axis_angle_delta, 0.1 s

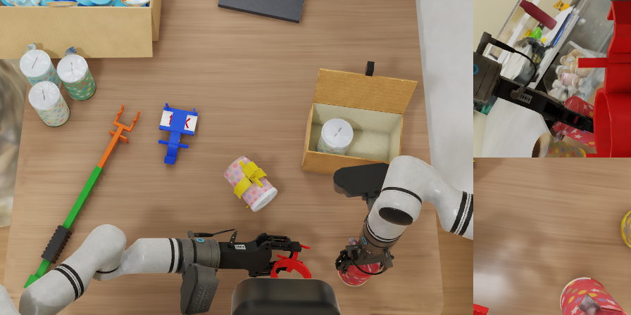R 227 -171 101, -11 1 -99, 13 -99 -2, 57. L 237 -39 125, 7 -93 -35, -54 26 -80, 41. Camera -6 51 1324, 34 0 -94, 1 -100 0

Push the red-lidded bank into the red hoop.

right position: 0.7 0.9 4.2; rotation: 0.76 0.65 0.03 5.9; gripper: 4.0
left position: 0.0 0.0 0.0; rotation: 0.80 -0.34 -0.49 0.1; gripper: 0.0
